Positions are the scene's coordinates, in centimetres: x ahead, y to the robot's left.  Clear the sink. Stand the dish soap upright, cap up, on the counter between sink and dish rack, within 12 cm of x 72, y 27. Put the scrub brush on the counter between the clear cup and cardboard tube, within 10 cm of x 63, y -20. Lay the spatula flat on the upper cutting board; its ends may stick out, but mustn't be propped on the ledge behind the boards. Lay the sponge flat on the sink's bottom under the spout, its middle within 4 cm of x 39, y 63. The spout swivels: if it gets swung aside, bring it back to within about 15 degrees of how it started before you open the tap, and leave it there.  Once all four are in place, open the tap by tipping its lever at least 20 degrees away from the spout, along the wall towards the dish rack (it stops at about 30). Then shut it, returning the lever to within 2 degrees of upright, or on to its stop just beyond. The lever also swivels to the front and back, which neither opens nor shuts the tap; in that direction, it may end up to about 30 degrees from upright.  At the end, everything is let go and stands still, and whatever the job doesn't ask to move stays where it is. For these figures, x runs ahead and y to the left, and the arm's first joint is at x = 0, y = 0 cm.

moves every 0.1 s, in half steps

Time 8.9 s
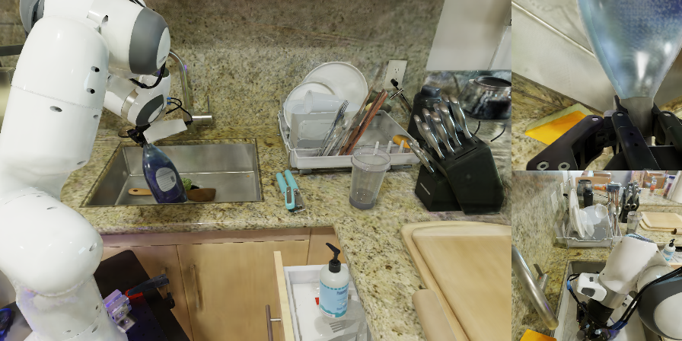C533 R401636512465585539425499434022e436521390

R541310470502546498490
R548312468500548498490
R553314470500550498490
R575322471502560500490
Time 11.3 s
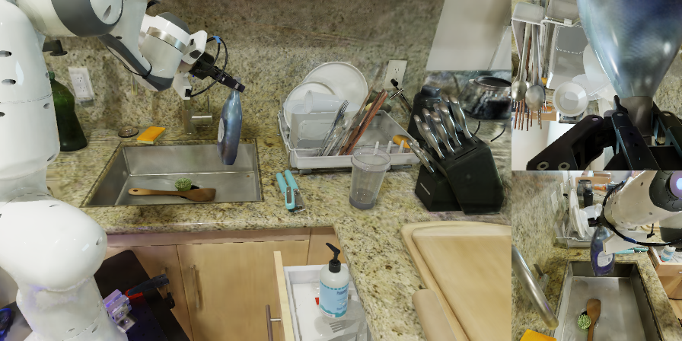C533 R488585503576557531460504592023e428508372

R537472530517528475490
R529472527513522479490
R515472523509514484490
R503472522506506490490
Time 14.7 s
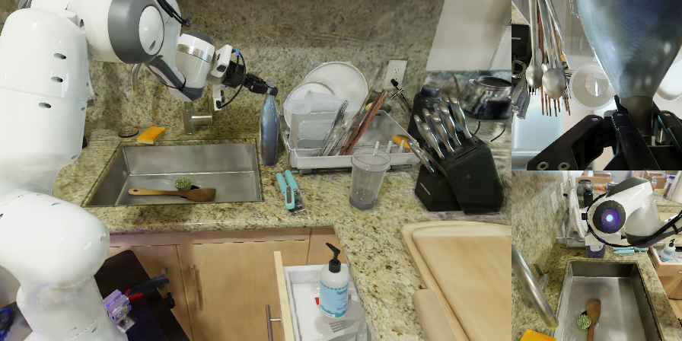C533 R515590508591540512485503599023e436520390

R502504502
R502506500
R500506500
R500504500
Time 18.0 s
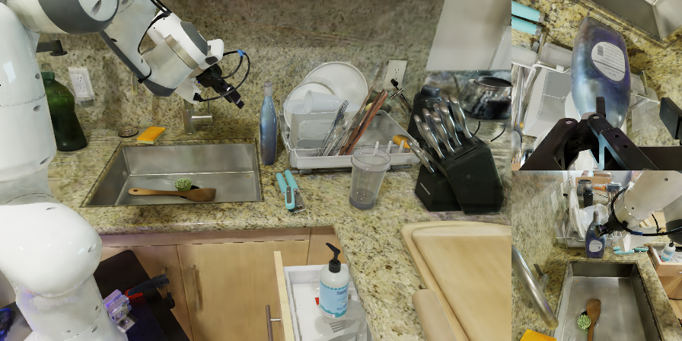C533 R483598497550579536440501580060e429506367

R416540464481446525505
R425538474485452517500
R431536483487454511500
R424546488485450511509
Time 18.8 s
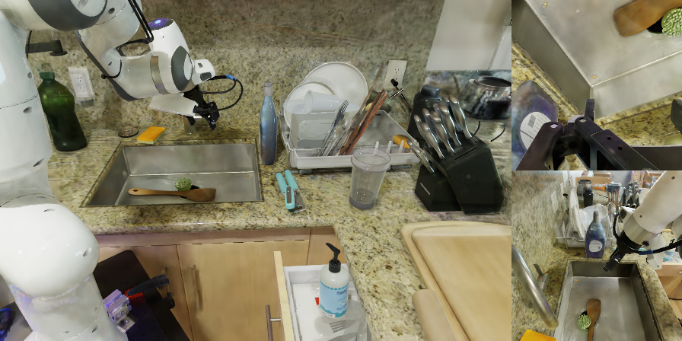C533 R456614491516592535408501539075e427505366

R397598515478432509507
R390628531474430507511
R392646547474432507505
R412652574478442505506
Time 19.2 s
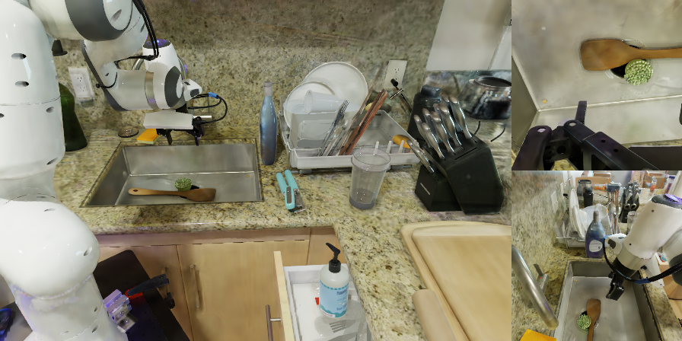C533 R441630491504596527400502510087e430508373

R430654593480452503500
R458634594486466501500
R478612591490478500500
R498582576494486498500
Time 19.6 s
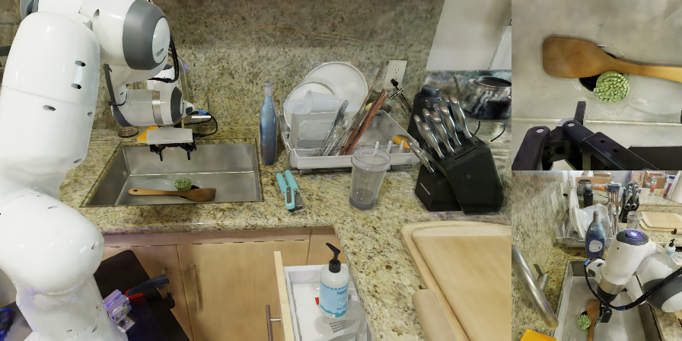C533 R429651500496598518401498488089e438522391

R507558562496490496500
R512532547498494494500
R514514535500496494500
R515504525500498494500
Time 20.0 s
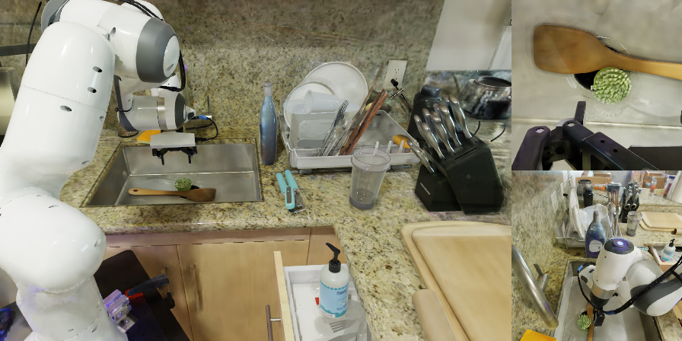C533 R428657505495598518401497486089e439528396

R515502519500498494500
R515502517498498494500
R515504515498498494500
R511504515
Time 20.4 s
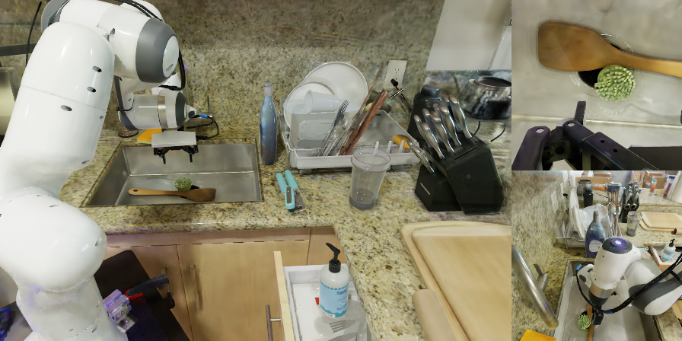C533 R430657506496598517401499485089e439528397

R508504510
R504504506
hold
hold
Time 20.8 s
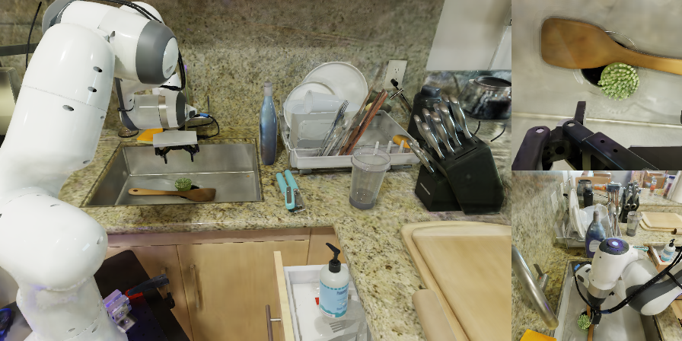C533 R430657507497599517401500485089e438529398

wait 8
R498516504
R498536510
R495586526
R494630544
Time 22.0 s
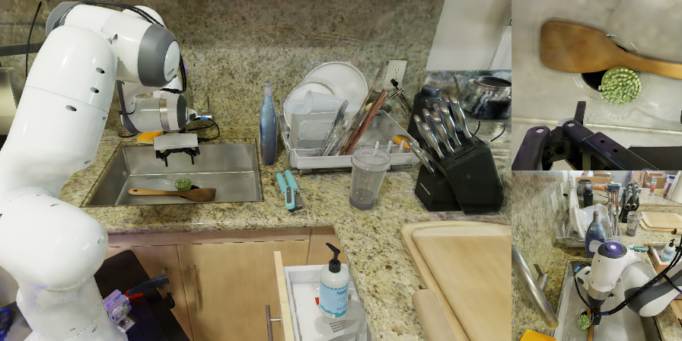C533 R430662507498599516401500484089e439533401

R491656554
R489666558504504502500
R492636550506504502500
R496600544506504502500
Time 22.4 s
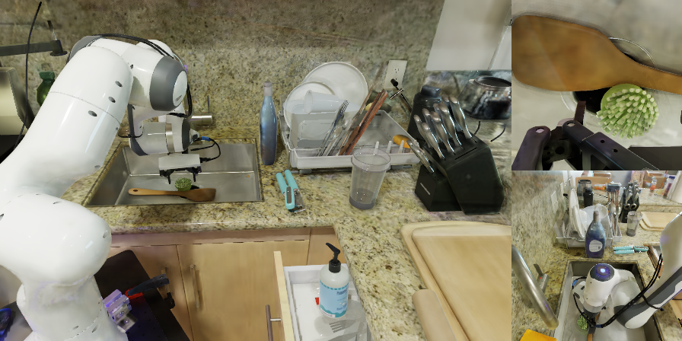C533 R429684511497599514402500483089e439547410

R498556538506506500500
R501522532506506500500
R501504526506504498500
R499500518506504498500
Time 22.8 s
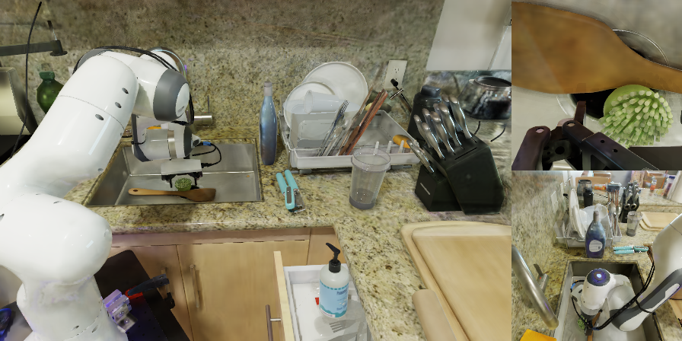C533 R429688514497599515401500483089e439553412

R499502512504504500460
R500504508504504500460
R500506506504504500460
R500506506504504500460
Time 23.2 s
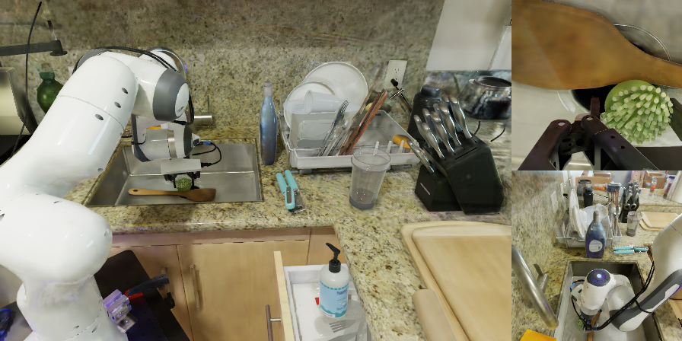C533 R429688515497599517401500484061e438553412

R498506504502502500460
R498502502500500500460
R500500500500500500460
R500502498500500500460
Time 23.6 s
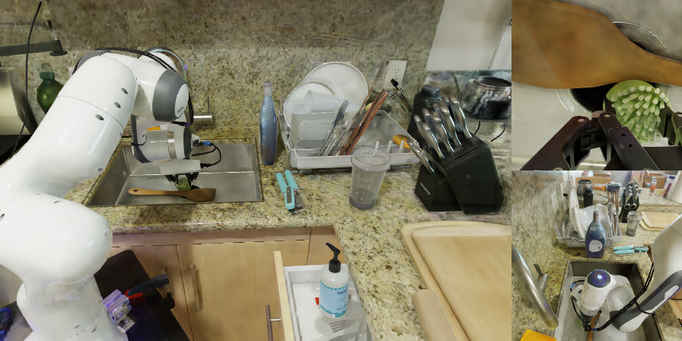C533 R429688515497598517401500485041e438553413

R500500498500500500460
R500500498500500500460
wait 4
R500480498
R500462498
R506414492
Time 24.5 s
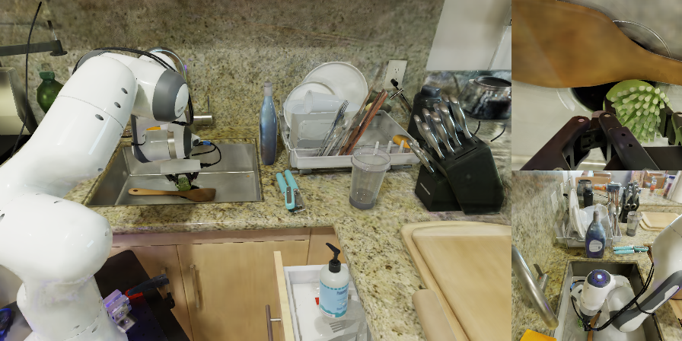C533 R429687516498598518401500485041e438552412

R513366487498504500490
R526324467498508502490
R537298442494512502490
R544288422492514504490
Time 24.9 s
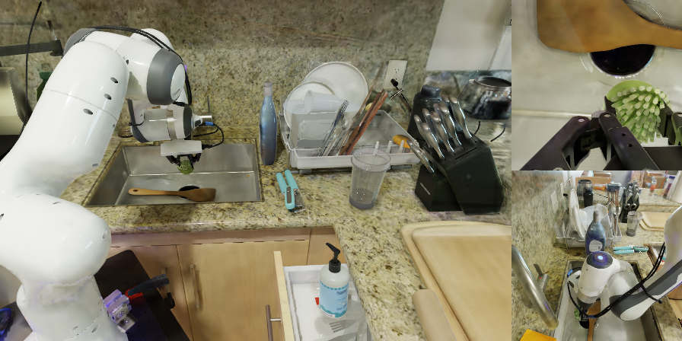C533 R434666518499598521401502490041e438540406

R546288410492514504490
R538306408492512504490
R532324409492510504490
R520368421492504502490
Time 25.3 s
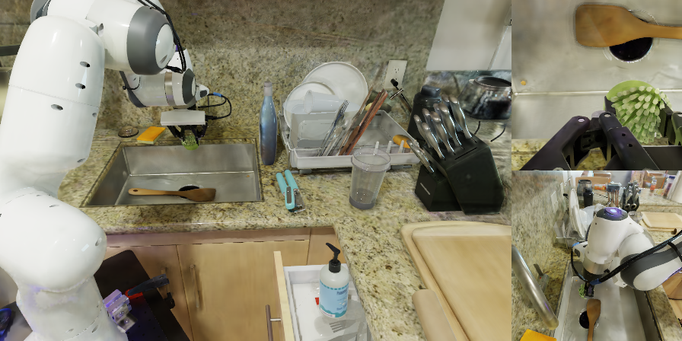C533 R442638512501598520400501499041e438524393

R509404432494502504490
R497448446494498504490
R490476457494496504490
R488492465494494504490
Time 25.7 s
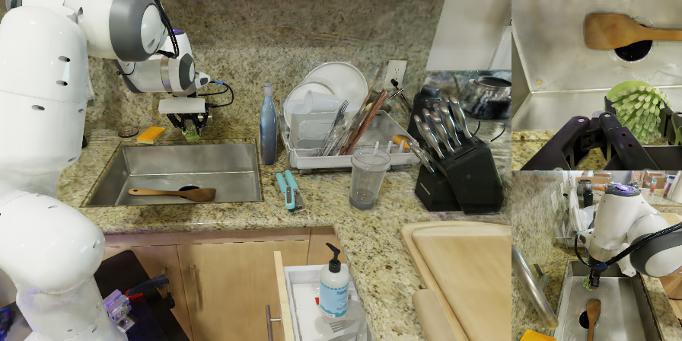C533 R444629508502598520400502501041e436518386

R487496469494494506490
R487494473496494506490
R489490475496496506490
R491490478496496504490
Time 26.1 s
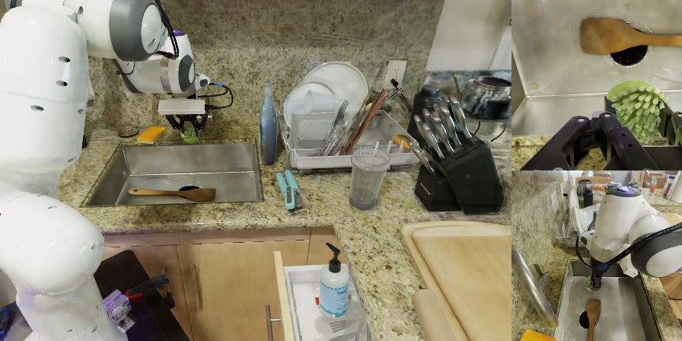C533 R443630506500598518400500500041e436517386

R495490484
R496492490
R498496496
hold
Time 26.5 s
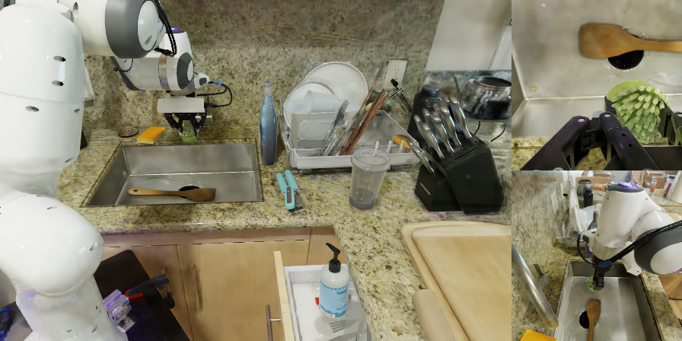C533 R443628504500599517400500498041e436516384

hold
R502504504
R502502504
R502502504
R500502504
R500502504
R500502504
R500502504
R521502487502504500490
R543504470502510500490
R577504442502516500490
R604500419502520498490
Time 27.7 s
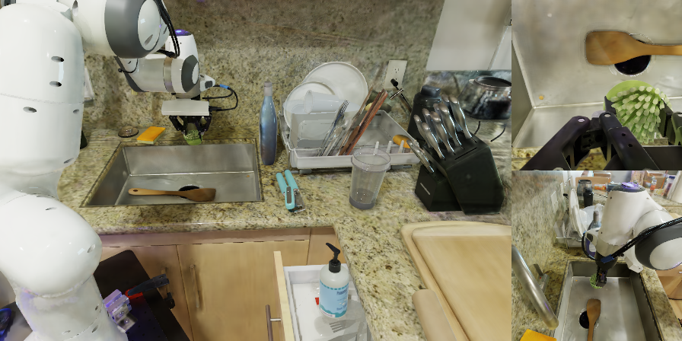C533 R449630500499599516400499504041e437515382

R629498394502526496490
R642494376502528496490
R646492367504530496490
R649492363504530496490
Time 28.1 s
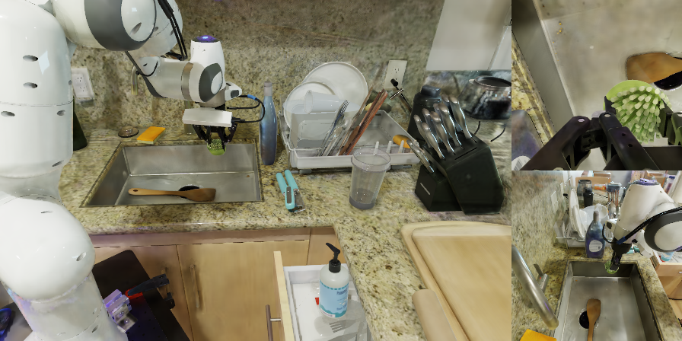C533 R471631483501599516402498518041e438511374

R647492363504532496490
R644494365502532494490
R642494367502532494490
R642496370504530496490
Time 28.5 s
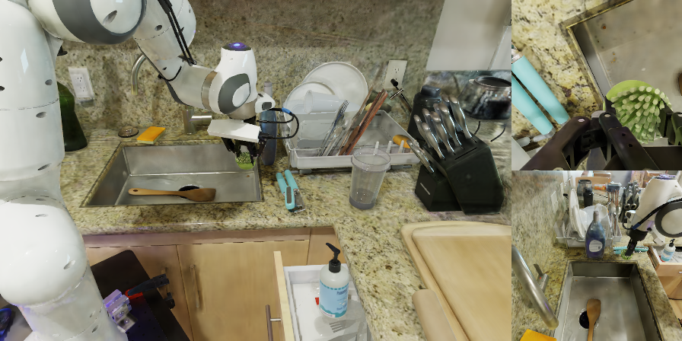C533 R495631463505599515406499535041e439508366

R642496372504530496490
R644496375504530496490
R646496377502530496490
R646496381502530496490
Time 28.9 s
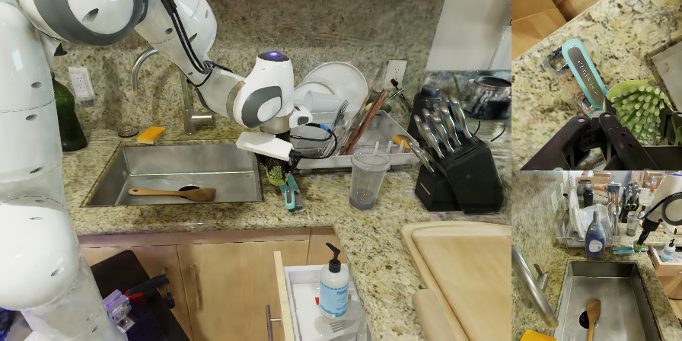C533 R517631443507599514413499550041e442507361

R648496383502530496490
R649498387504532496490
R655498391504532496490
R661504395502530498490
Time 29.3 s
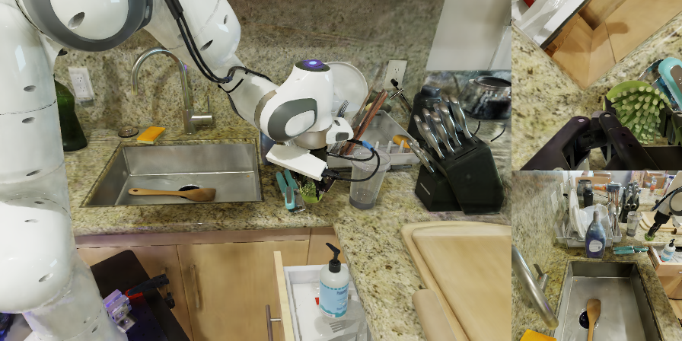C533 R538631422511599513423500564041e447508358

R665508396502530498490
R667512396500530500490
R650530409500526500490
R634544422500522502490
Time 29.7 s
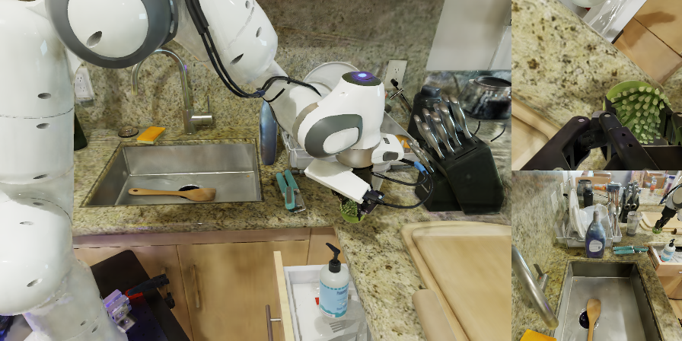C533 R560632404514598511434501575041e456512356

R600574451500512502490
R573598473
R548592494
R536578506
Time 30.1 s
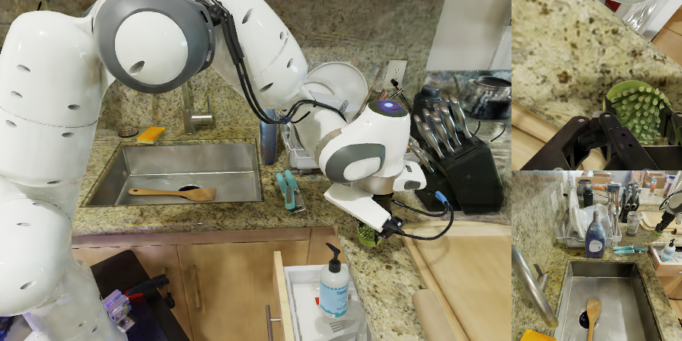C533 R568643398512599510438499578041e465518357

R528546511
R526520511
R524502511
R520498511
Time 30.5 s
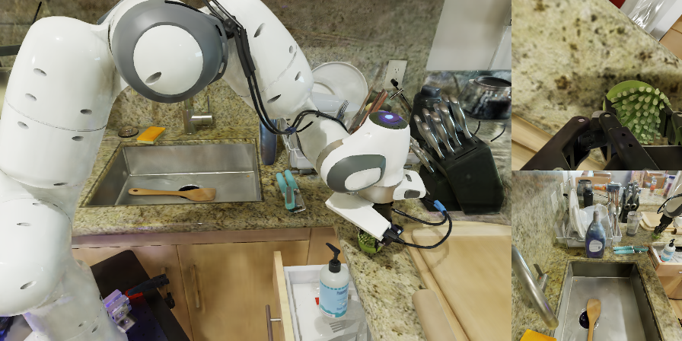C533 R570648398512599510438499578041e468521358

R518500509
R516502509
R514502507
R510504506
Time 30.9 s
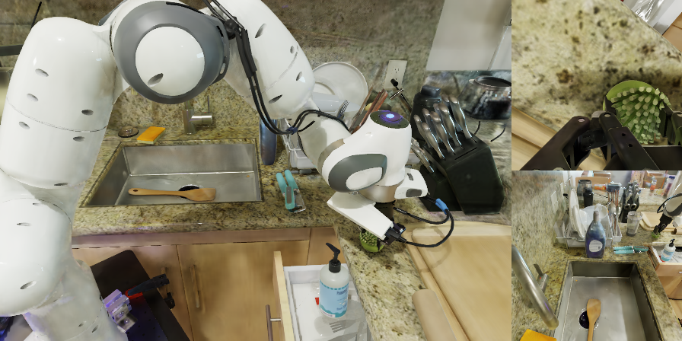C533 R571648399513599511437500578041e469521358

R506504504
R502502502
hold
hold
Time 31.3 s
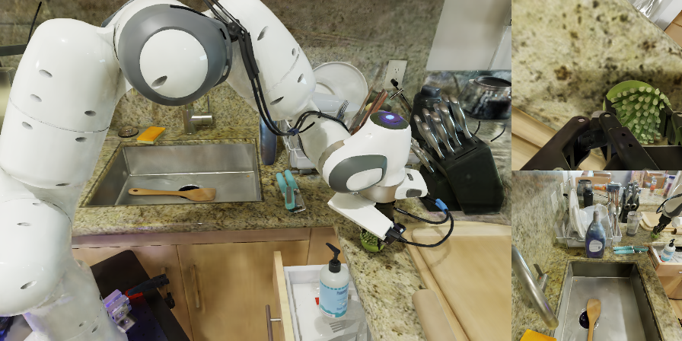C533 R572649400513598511437500578041e469522359

hold
hold
R500498498500500500536
R498498498500500500536
R498498500500500500536
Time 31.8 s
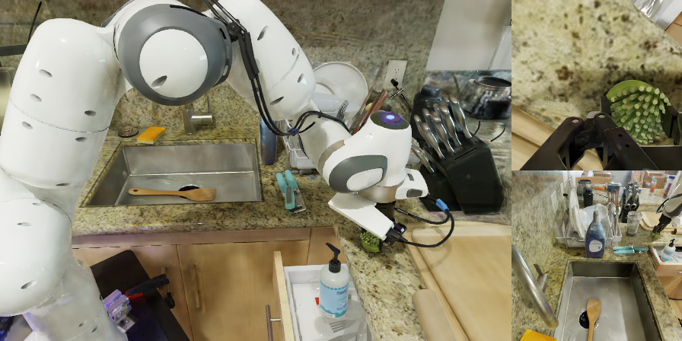C533 R572649399513598511437500578054e469522359

R498498500500500500528
R498498500500500500518
R498498500500500500508
hold
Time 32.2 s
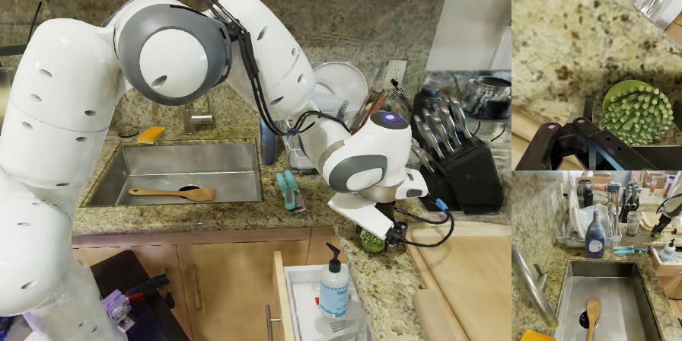C533 R572649399513598511437500578077e469522359

hold
hold
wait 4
R498480498
R498460498
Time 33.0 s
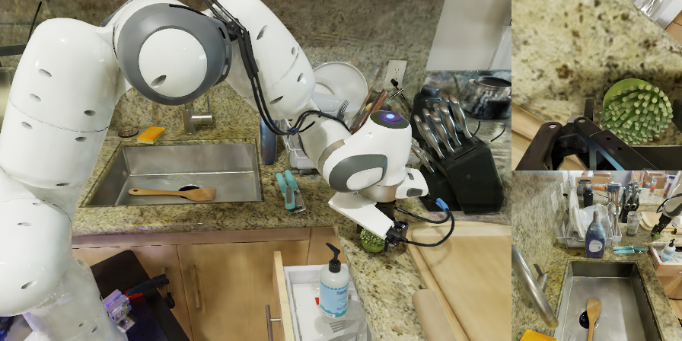C533 R572648399514598511437500578076e469521359

R496412500
R488370501
R463360514498504506500
R441368527496508508500
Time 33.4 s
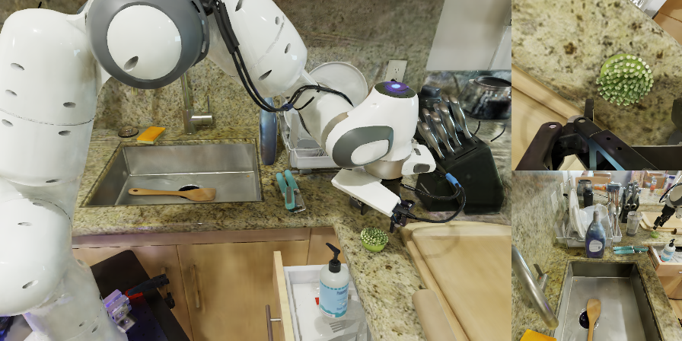C533 R572631401515598512437500578076e462516357

R397414551491514512500
R365460570489520514500
R338496581485524515500
R324514584485524515500
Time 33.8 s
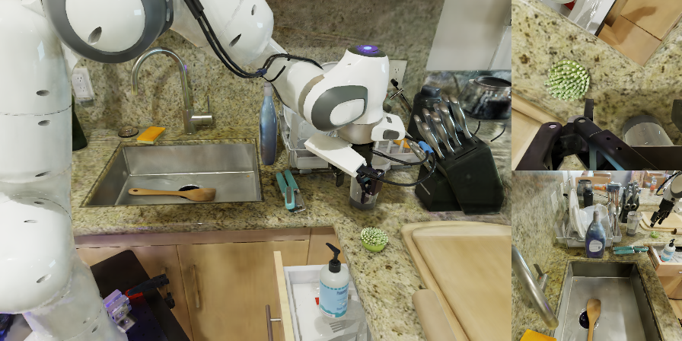C533 R554622415509599509443498582076e452510358

R322516584485526515500
R322514580485526515500
R326510578485526513500
R328508578485526513500
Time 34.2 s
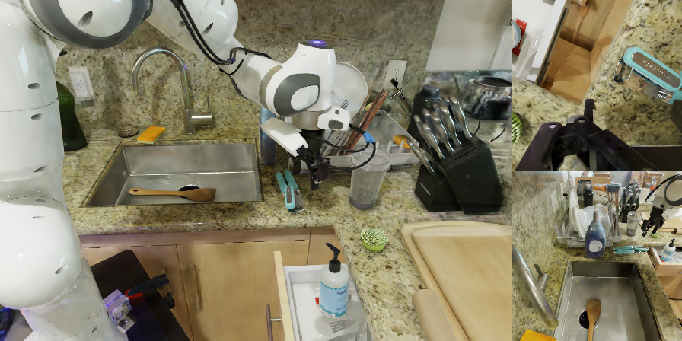C533 R528625432501600504453497588076e444508361

R332506578485526513500
R334506578485528513500
R336506580487528513500
R336508582487528515500
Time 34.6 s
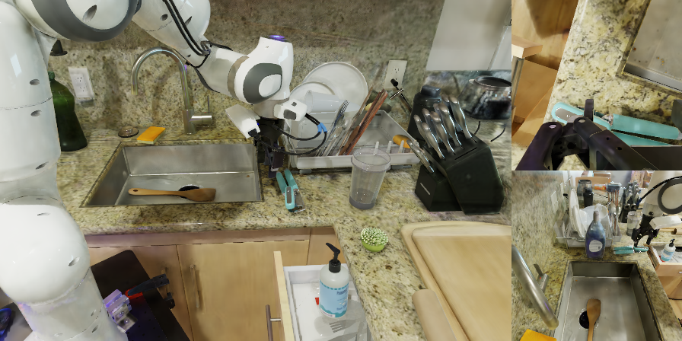C533 R503626447494600500463498593076e439507364

R336508584489528516500
R338510589489528516500
R340510593491528518500
R341512599491528518500
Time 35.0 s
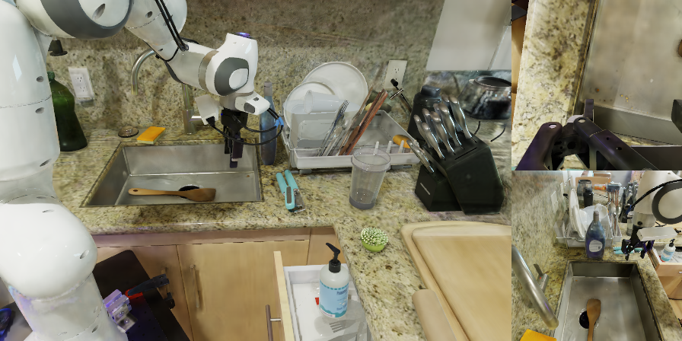C533 R480626459488599499473498596076e435507367

R345516603491528518500
R349520607491528520500
R353536613491528520500
R358550618491528520500
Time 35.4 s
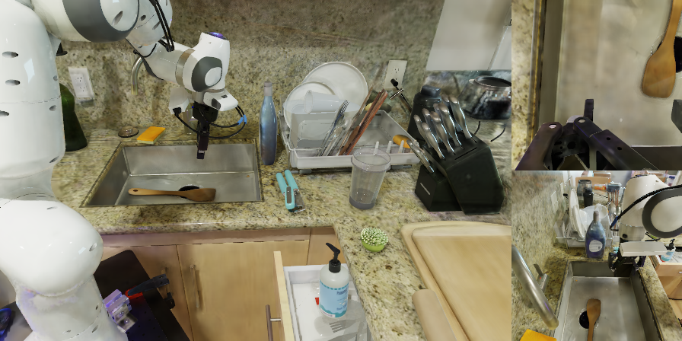C533 R452628476479598500486497599076e434510375

R372578622491526520500
R386600629493526518500
R410624628495524516500
R430640625495524516500
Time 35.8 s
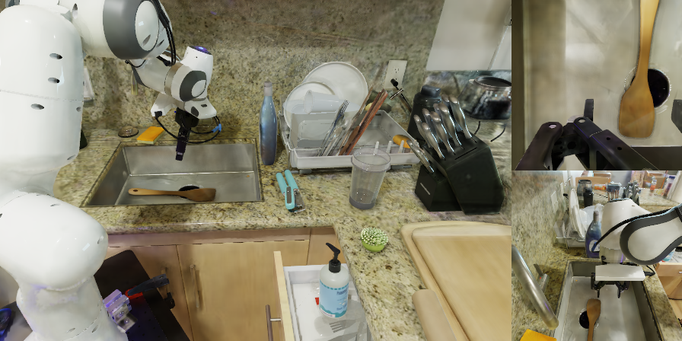C533 R434641492472596500495499600076e435519388

R455628604495520514500
R472610585497516512500
R487580565498514508500
R494556552498512506500
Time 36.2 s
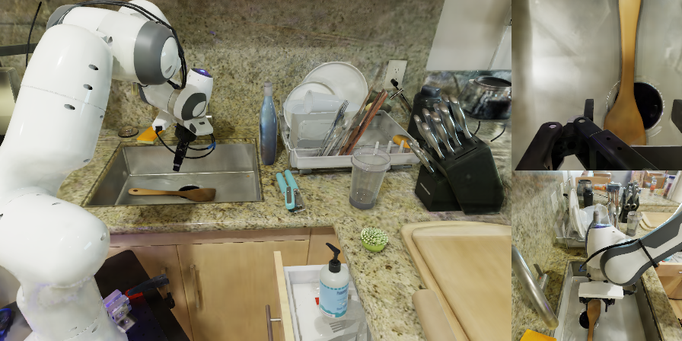C533 R429657502467594501501499600076e438531400

R496532538498510504500
R497516528498508502500
R499510520498506502500
R499506514498506502500
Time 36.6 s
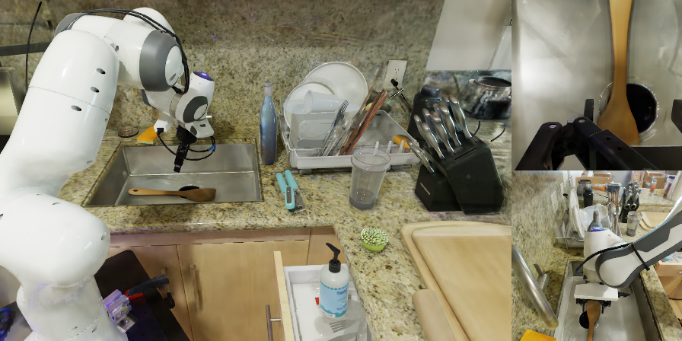C533 R429659505466594502502499600076e439535402

R500508510498506502500
R500508508498506502500
R498508506
R498506504
